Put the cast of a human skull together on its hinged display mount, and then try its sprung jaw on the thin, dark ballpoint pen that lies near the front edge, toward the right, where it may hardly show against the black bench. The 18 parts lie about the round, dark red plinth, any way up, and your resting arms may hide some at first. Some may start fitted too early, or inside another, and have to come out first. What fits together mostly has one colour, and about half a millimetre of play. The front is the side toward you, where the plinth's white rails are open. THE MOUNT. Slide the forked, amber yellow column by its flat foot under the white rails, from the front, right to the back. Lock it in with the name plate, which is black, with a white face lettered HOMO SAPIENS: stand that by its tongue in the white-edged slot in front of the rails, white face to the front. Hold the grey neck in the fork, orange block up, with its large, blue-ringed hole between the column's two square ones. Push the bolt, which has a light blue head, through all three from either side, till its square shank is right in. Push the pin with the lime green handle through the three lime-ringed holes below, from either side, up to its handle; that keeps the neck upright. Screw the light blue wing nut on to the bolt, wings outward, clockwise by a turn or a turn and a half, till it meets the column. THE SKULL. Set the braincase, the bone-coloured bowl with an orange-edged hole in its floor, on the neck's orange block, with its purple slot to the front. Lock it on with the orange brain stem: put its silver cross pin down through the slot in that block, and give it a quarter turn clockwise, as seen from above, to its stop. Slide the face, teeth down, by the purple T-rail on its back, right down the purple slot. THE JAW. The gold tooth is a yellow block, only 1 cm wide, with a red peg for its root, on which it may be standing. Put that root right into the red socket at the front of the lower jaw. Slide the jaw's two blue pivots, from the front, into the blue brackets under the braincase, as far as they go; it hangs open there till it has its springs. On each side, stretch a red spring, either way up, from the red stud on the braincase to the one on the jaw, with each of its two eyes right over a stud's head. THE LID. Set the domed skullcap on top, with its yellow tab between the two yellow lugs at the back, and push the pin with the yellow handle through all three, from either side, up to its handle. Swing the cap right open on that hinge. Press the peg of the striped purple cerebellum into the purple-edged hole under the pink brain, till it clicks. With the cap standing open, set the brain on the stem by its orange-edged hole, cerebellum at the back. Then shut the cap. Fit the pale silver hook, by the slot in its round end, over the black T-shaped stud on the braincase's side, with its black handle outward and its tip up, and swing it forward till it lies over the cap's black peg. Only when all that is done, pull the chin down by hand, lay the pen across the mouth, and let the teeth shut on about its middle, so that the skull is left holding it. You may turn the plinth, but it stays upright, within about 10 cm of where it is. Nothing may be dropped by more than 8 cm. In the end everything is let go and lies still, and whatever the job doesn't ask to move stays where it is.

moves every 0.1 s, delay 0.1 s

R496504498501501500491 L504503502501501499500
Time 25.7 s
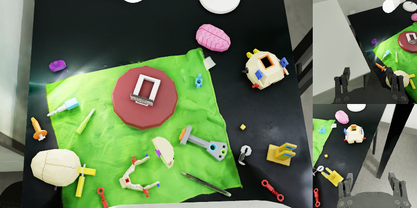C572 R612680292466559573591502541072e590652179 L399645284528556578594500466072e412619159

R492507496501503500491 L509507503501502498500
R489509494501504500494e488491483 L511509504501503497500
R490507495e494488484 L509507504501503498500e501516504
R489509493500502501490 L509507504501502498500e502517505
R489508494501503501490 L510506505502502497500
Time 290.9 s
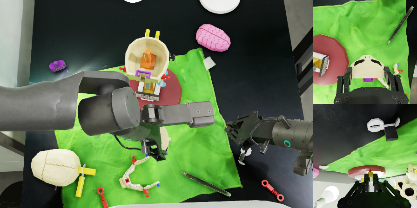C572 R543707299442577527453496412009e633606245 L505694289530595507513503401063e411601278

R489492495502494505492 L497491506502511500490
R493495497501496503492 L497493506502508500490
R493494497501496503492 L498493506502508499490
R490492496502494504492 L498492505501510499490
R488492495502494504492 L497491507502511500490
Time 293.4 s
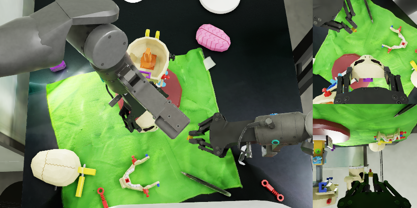C572 R519690289414550502498500400009e630609252 L499677296528595483427510432063e415580277

L498487508503519500490
L497486508502519500490
L498485509502519499490
L498486509503519499490
L498486508503519500490
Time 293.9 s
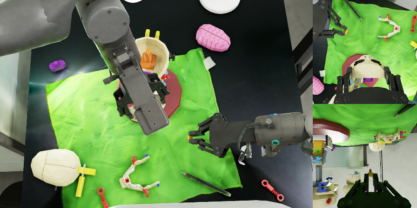C572 R519690289413550502498500400009e630609252 L497672299521595477408511461063e418578278

Re499495504 L497486507502519501490
Re499495504 L498487507502518501490e517484502
L500491505502511501490e516480500
L498492505502509502490
L497491504502512503490
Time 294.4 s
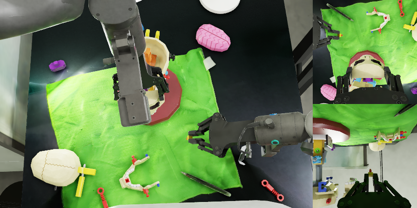C572 R519690289413550502498500400009e630608253 L496667301513596474401511488063e424574279

L498490505502512503490e518484500
L500490505502511502490e520481498
L497492506502509503490
L498493505501508503490
L499494504501507503490e518486498
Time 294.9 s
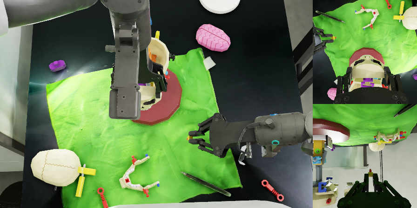C572 R519690289413550502498500400009e630608253 L494663303503597475400505509063e432567279

L501495504501506502490e519483496
L499496505501503502490
L500498505
L501499505501501500490
L501500504
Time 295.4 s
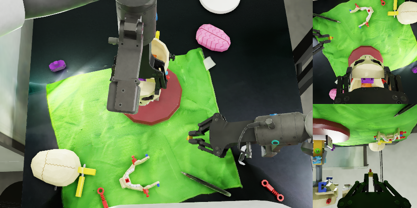C572 R519690289413550502498500400009e630608253 L493662305498597476401502515063e438564278

L501500504e507497500
L502500504500502500490e508497500
L501499504
L502499504
L501500503
